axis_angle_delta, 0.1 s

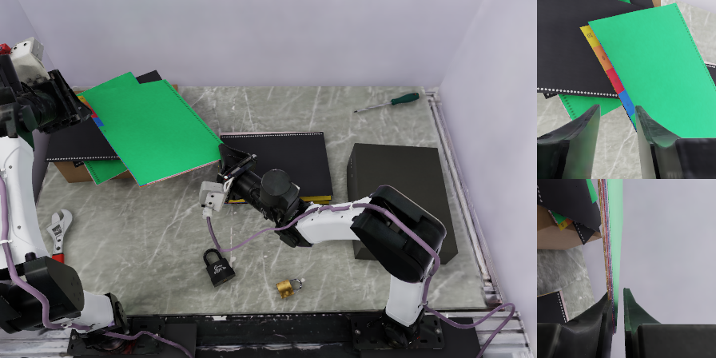R 350 81 218, 64 77 6, 23 -26 94, 8. L 371 359 325, 81 -11 -57, 11 -94 33, 33. Camera -186 5 971, 52 -3 -85, -2 -100 2

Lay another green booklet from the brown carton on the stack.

right position: -0.4 -1.0 -1.5; rotation: 0.50 0.86 0.12 3.4; gripper: 0.0
left position: -2.0 -1.2 -0.3; rotation: -0.90 0.37 -0.22 15.4; gripper: 4.0
